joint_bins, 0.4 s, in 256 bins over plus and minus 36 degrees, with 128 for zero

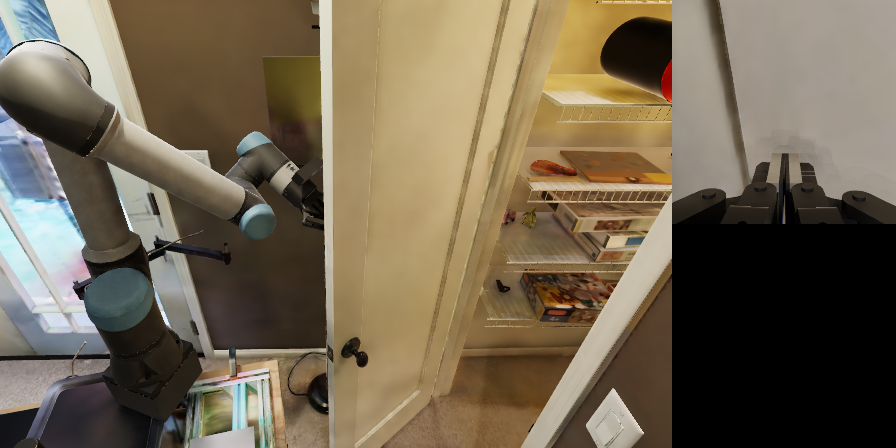R joints -222 -88 134 -174 -133 41, 335 -346 1274, -12 -81 -58, -99 14 0, 1. Camera -351 -582 1799, 77 28 -58, 34 -94 0

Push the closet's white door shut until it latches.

114 129 131 111 140 109 0
